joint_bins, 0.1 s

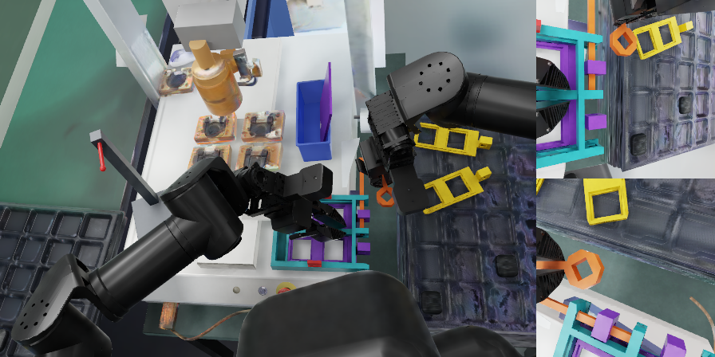R joints -83 -48 92 -93 29 -39 70, 460 -194 38, 14 -2 -99, 4 100 -1, 8. L joints -67 29 -79 -102 22 38 -57, 388 -76 39, -19 -56 -80, -93 35 -2, 11. Camera -1 -9 967, 50 3 -86, -25 -95 -18

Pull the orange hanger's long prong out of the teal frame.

128 128 128 129 128 127 128 0 128 128 128 128 128 128 128 0
